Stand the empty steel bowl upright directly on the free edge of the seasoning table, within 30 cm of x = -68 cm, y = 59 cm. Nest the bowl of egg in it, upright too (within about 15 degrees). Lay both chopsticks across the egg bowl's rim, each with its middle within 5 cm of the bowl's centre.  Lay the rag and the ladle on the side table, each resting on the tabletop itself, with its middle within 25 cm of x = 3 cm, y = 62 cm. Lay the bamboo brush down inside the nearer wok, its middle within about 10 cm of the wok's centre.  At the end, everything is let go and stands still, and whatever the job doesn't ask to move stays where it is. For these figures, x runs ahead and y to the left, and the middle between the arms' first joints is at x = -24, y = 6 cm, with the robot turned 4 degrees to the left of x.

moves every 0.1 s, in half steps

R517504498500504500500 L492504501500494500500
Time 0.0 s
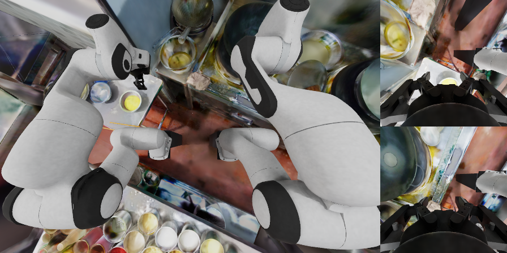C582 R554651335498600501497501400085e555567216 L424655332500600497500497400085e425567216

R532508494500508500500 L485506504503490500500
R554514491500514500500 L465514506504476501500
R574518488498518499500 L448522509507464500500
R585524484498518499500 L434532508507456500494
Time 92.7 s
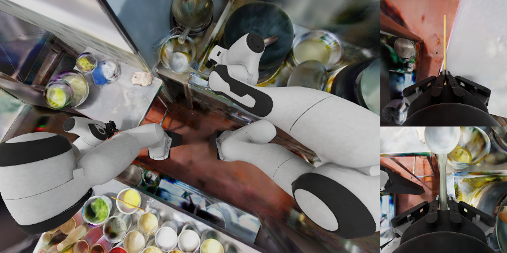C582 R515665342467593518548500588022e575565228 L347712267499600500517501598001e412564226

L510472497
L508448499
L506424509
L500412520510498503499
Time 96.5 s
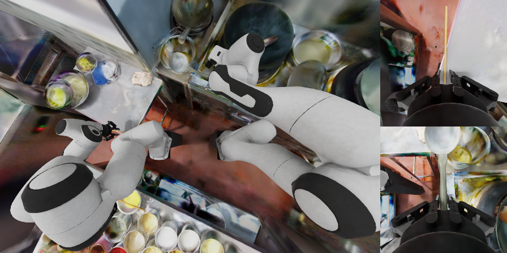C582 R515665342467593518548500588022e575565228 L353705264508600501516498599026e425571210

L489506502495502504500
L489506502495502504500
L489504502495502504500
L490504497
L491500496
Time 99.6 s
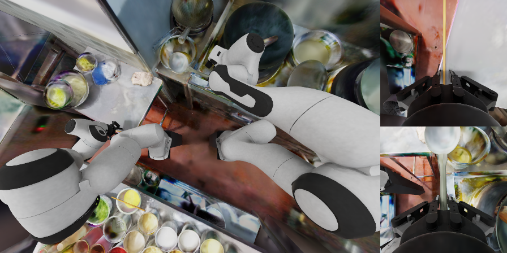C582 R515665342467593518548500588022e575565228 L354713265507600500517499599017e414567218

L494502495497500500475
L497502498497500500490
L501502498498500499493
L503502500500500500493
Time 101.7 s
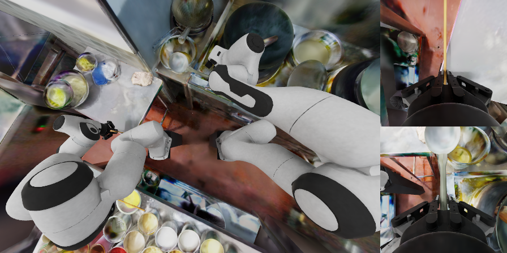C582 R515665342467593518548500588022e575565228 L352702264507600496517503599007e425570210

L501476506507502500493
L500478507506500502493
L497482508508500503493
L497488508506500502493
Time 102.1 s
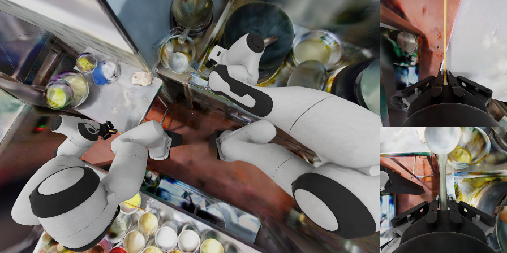C582 R515665342467593518548500588022e575565228 L352700264507600498517501599007e427572207

L500496507
L502502504
L503506502
L504508501
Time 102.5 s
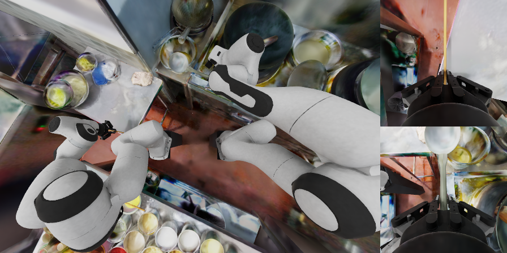C582 R515665342467593518548500588022e575565228 L352699265507600500517499599007e429573205

L504508501
L503508500
L500506500
L498506499
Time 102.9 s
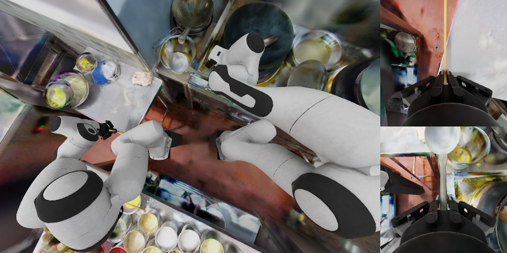C582 R515665342467593518548500588022e575565228 L352699265507600500517499599007e429573205

L497504498
L497504498
L497504498
R471502498498498499490 L492494491
R441506495497496500490 L488486486
R424508495497494500490 L484478481
R405510496496494502490 L475458461499502502493
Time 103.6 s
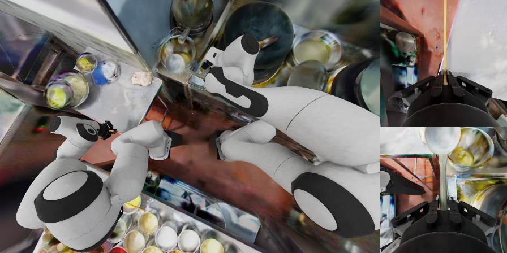C582 R509666340466592517546500589022e574564230 L352699264507600499517500599007e429573205

R398512498494494501490 L467438445
R393510502493494502490 L462422434500504503493
R414508505494496501490 L470426447
R414508505494498501490 L479430442508504503493
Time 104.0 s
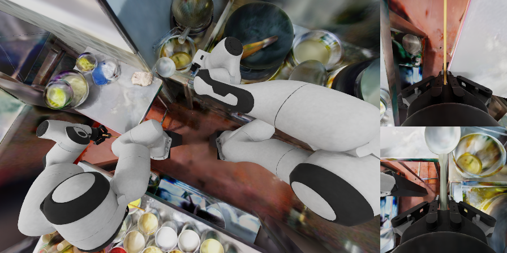C582 R495667339464592514542502591022e570562238 L347692256507600496519503598007e433575204

R411508505494498501490 L489436432508504503493
R403508502493496502490 L493438420508504503493
R418506503494498501490 L496446432506502505493
R413506502494498501490 L504456425506502505493
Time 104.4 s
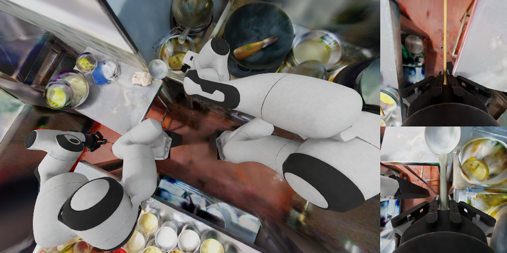C582 R484669338463592512540504592022e565560245 L345687246508600497521501598007e441579201

R409506504494498501490 L512466418504502505493
R400506502493496502490 L516472406502504504493
R415506503495498504490 L512476418501502506493
R412508504496498502490 L516480412501504508493
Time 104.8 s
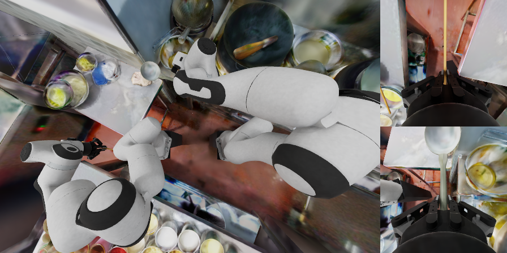C582 R472670337462592509537507593022e559559251 L348685235509600499522499598007e449582201

R410510502494496501490 L522484408501504508493
R401510498494496501490 L529488402501504508493
R414508500494498501490 L526488416501502508493
R410510500496498502490 L530490417501502508493
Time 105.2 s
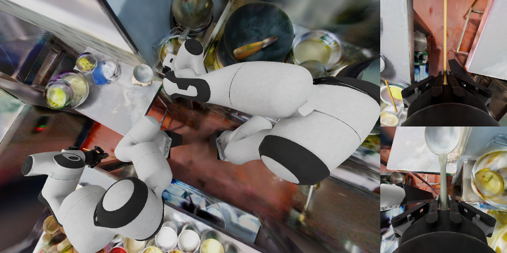C582 R460671336461592506534509594022e552559256 L351685223509600499523499597007e457585202

R408512498496498502490 L534492415500504510493
R402514496495496504490 L540494410498504509493
R417512497496496502490 L535494424498504509493
R414514498496496502490 L539494425501504508493
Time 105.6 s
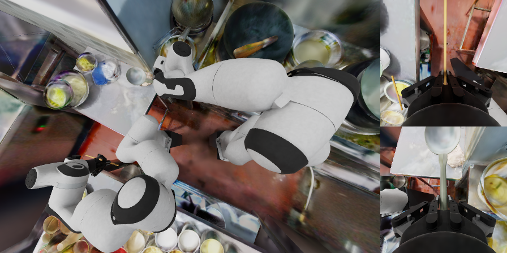C582 R448674334460592503532511594022e544560261 L356686212508600499525499597007e465588204

R411516498496496502490 L542496421500504510493e586570510
R404516495496496502490 L546498412498504509493
R417512497 L538496426498502509493
R412516494496496502490 L541494423500502510493
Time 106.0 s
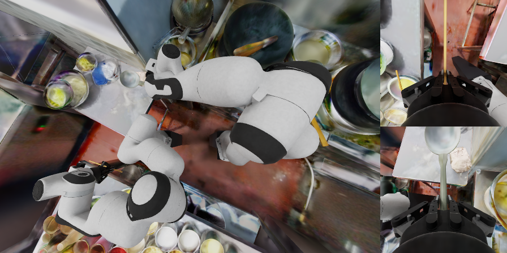C582 R437676333459591500529513595022e537562265 L362687202508600500527498596007e473592206

R410518492496496502490 L542494419498502509493
R402520491495496504490 L547496408498504509493
R416516494 L539494422498502509493
R413518492496498502490 L542494419498502509493
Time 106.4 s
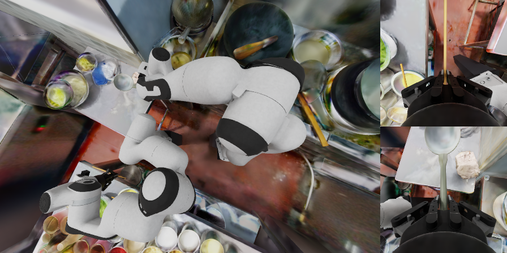C582 R426680330458591497526515596022e529565269 L369689192507600500528498596007e479595210

R412522491496496502490 L543496417497502508493
R406524489496496502490 L549498409497504508493
R419518491 L541496423497502508493
R414520490496498502490 L543496420497502508493
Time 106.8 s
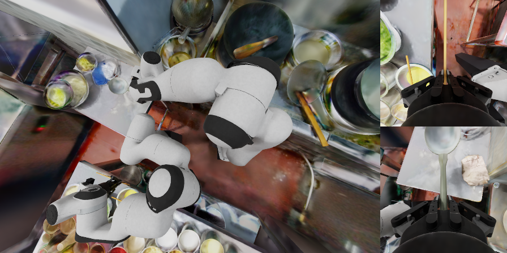C582 R415683327458590494522517596022e522569272 L375690182507600501530498595007e482598213

R410522490496498502490 L544496415497502508493
R404522488495496504490 L550498407497504508493
R417518490 L543496420497502508493
R416520489496498502490 L544498418497502508493
